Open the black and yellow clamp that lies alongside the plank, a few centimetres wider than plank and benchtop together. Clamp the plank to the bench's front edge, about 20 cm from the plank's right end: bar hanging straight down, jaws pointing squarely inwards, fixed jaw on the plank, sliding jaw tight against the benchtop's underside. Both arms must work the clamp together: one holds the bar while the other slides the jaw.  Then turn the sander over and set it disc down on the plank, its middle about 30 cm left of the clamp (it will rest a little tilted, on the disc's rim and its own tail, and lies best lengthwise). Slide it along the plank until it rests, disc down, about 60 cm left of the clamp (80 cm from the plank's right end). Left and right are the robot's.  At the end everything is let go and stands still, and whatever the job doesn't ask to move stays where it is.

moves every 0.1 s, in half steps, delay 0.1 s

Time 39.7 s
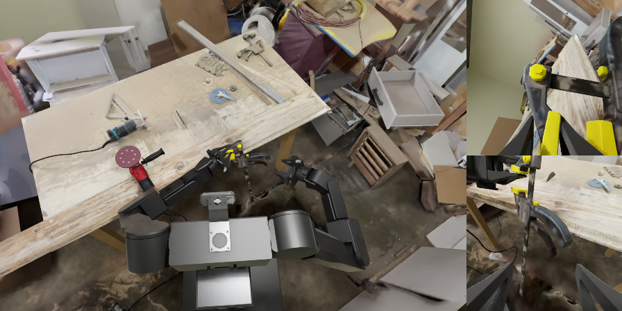C560 R537767390424537553557500582067e600754294 L487760412569502573535586464024e386757339

R493514516498488496500 L522470499533522514490
R491516514498486496500 L522472499533522516490
R491514514500486498500 L522470501531522514490
R495514514500490498495 L520468503529520512490
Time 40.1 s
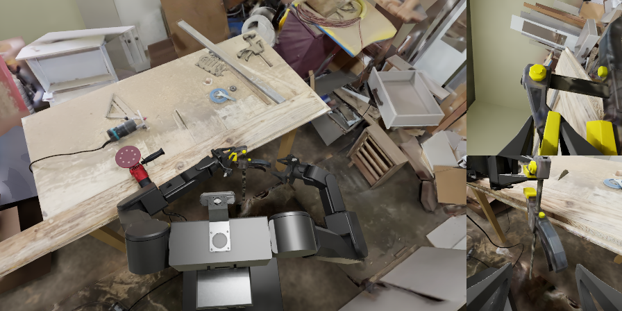C560 R533770391418538543546500589067e600754301 L492762409581500558516596477024e386753344

R497514514498492496495 L516468505528516510490
R495510512498492498500 L514468505524514507490
R495508512500492498500 L514466503524514507490
R495510510500494498500 L516464503524514505490
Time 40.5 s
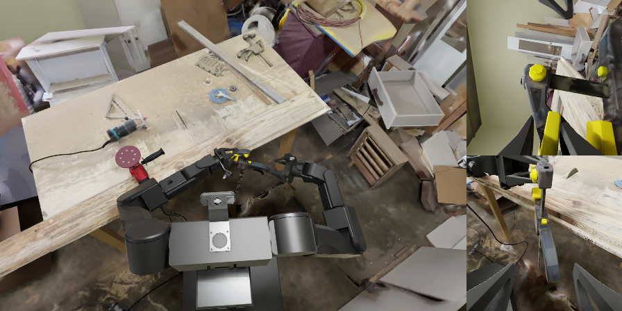C560 R532772392416539537540500592062e599754306 L495763408587502549506599486024e386750347

R493510510498494500500 L518462505524514505490
R493506510 L518462505520512503490
R499502510 L516460505514506499490
R500500506 L514456503512502495490
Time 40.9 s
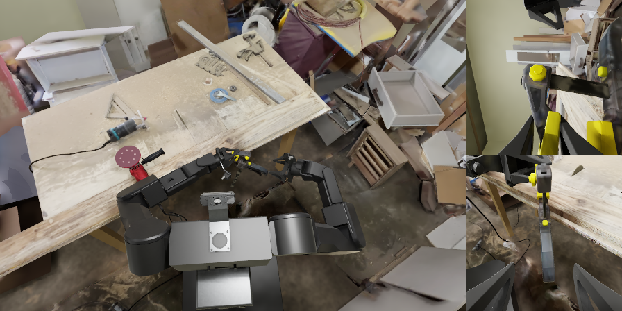C560 R531773393415541533536500593062e599754309 L496765408591504541498600495024e387747350

R500500504 L514456501510504495490
R500498506 L512456503510504495490
R500500504 L512456503510502495490
R498500504 L512456505510502495490
R498498502 L512462501508502494490
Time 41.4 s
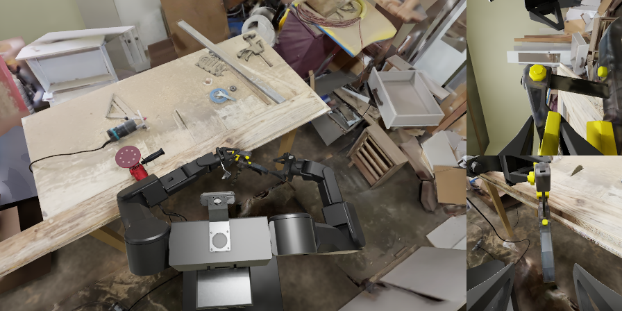C560 R531773393415541533536500593062e599754309 L497763408591503541498600497024e387747351

L508472498504502496490
L502484498
L498492504
L498496504
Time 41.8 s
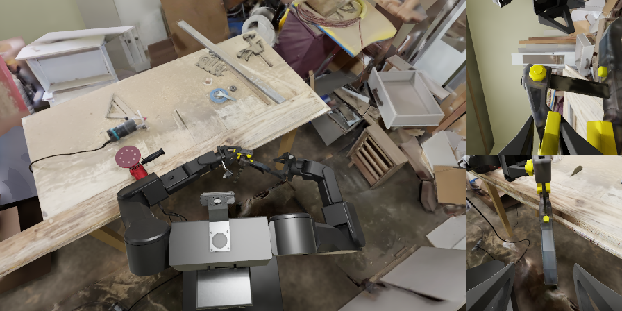C560 R531773393415541533536500593062e599753309 L498760408592501540499600499024e387746351

hold
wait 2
R475512513500496498500
R451526525
R457518520
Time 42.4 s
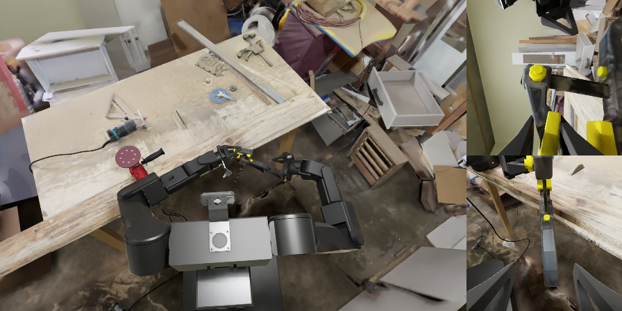C560 R528775395415542532535499594062e598755311 L498759408592501540500600499024e387746352

R461518514498496500500
R467524518
R471516520
R467516512
